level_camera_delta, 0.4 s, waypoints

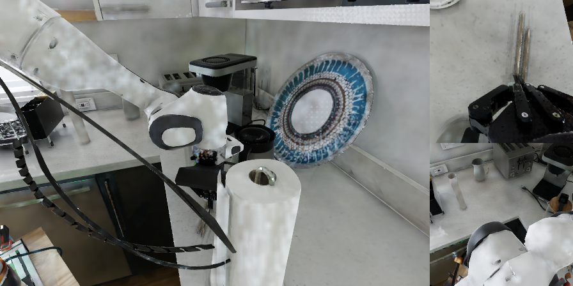R -23 489 473, -1 100 0, -97 -1 22, 4. Camera 514, -1 51 86, 100 2 0

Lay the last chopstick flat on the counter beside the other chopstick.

R515505504500498497496
